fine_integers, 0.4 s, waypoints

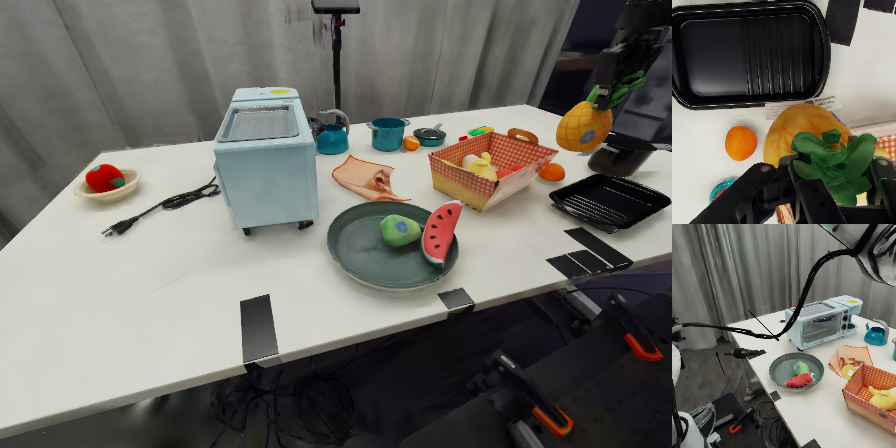R 434 -302 234, -5 0 -100, 0 100 0, 33. Camera 133 389 387, 73 -30 -62, -40 -92 -3
43357,-30162,23439,-6,-30905,-72,3324

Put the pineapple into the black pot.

44697,-46876,22348,1650,-30474,-386,3
